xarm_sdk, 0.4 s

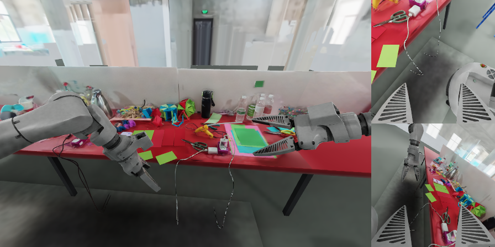R 471 -213 317, 43 79 -44, 85 -20 49, 119. L 472 169 111, 20 -37 -91, -87 -49 0, 119. Base. Camera 43 26 612, 87 1 -50, 0 -100 -1
right.set_servo_cartesian([470.8, -212.5, 316.5, 131.9, -49.2, 117.1])
right.set_gripper_position(842)
left.set_servo_cartesian([471.8, 169.0, 111.4, 179.9, -24.9, -60.8])
left.set_gripper_position(843)
base.move(0.0, 0.0, 0.0)

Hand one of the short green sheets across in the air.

right.set_servo_cartesian([470.9, -212.7, 316.7, 131.8, -49.2, 117.1])
left.set_servo_cartesian([472.1, 169.1, 111.4, 179.9, -24.9, -60.8])
left.set_gripper_position(841)
base.move(19.7, -0.7, 0.0)
